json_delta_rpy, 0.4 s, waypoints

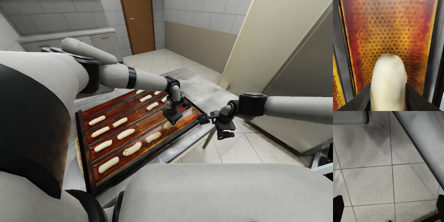R 361 -192 123, 3 -2 -100, 100 -1 3, 89. L 432 27 99, 4 -7 -100, -83 -56 0, 31. Base. Camera 64 59 568, 69 0 -72, 0 -100 0

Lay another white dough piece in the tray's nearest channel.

{"right": {"rotation": {"roll": 0.1, "pitch": 0.0, "yaw": 0.1}}, "left": {"position": {"x": 3.8, "y": -3.9, "z": -6.4}, "rotation": {"roll": 0.4, "pitch": -0.3, "yaw": -0.3}, "grip": 0.33}}
